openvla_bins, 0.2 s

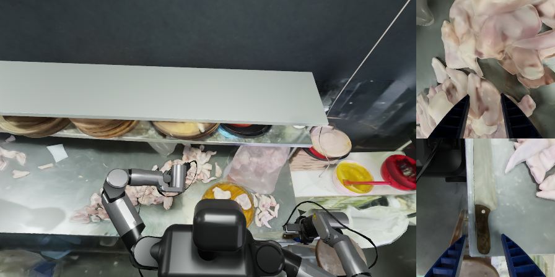R 431 476 1140, -20 53 83, 1 -84 54, 45. L -205 234 1272, -25 19 95, 75 66 7, 39. Camera 1280, 2 -55 -84

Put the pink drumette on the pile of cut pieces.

128 128 128 128 128 128 114 112 111 99 126 134 128 0
